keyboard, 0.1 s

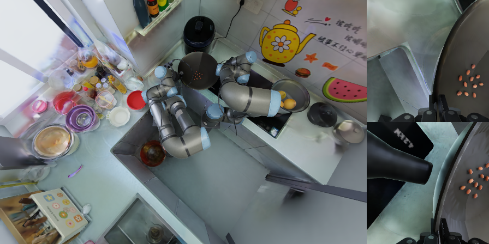R 261 1022 722, -54 80 26, -84 -53 -11, 6. L -43 1013 640, 38 83 41, 79 -52 33, 7. Camera 1161, -2 97 26, 100 2 0

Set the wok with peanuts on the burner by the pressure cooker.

R> d3 x6 L> d3 r1 s1 x7
